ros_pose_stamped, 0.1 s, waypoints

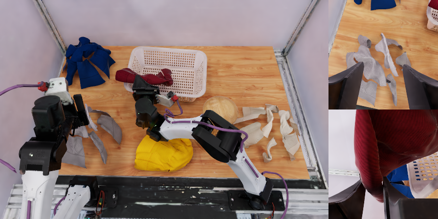R 413 134 189, 100 -5 3, 3 -9 -100, 25. L 216 327 281, 87 16 -46, 18 -98 -1, 60. Camera -170 13 951, 51 3 -86, 2 -100 -2
right_pose: {position: {x: 0.4127, y: 0.1342, z: 0.1889}, orientation: {x: -0.502, y: 0.480, z: -0.543, w: 0.472}}
right_gripper: {position: 0.0253}
left_pose: {position: {x: 0.2157, y: 0.3274, z: 0.2811}, orientation: {x: -0.851, y: -0.075, z: -0.517, w: 0.049}}
left_gripper: {position: 0.0596}

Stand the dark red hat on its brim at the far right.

right_pose: {position: {x: 0.4127, y: 0.1340, z: 0.2124}, orientation: {x: -0.511, y: 0.477, z: -0.539, w: 0.470}}
right_gripper: {position: 0.0000}
left_pose: {position: {x: 0.2157, y: 0.3275, z: 0.2809}, orientation: {x: -0.850, y: -0.075, z: -0.519, w: 0.047}}
left_gripper: {position: 0.0597}
